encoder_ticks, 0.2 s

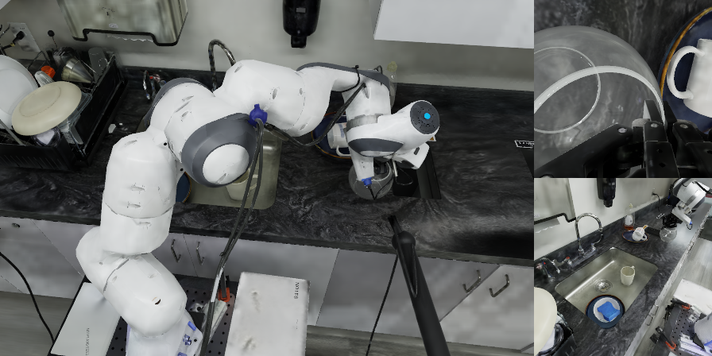R joints -34 23 -21 -103 45 126 -13, 492 -479 136, 45 15 -88, 81 33 48, 5. Camera -263 -297 944, 62 9 -78, 14 -99 0
1665,2315,1814,880,2559,3484,1906,5

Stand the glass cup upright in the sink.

1664,2318,1811,895,2541,3454,1924,0
